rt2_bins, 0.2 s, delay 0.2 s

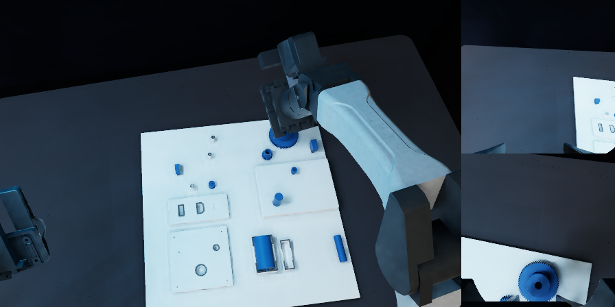R 497 -206 56, 42 4 -91, 9 -100 0, 46. L 339 247 244, 77 -1 -64, 0 -100 1, 73. Camera 152 -4 769, 41 -10 -91, -23 -97 0

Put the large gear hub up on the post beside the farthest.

0 130 128 125 128 128 128 97 128 128 128 128 128 128 2
